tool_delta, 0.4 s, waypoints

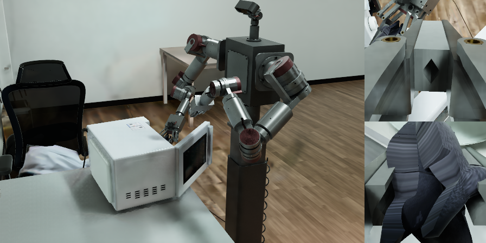R -95 840 1929, -38 52 -77, -90 0 44, 35. L 49 630 1824, -22 57 79, 97 1 26, 0. Camera 977, 0 34 94, 100 0 0

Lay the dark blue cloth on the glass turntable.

R512482498501508499465 L501500503500500500500
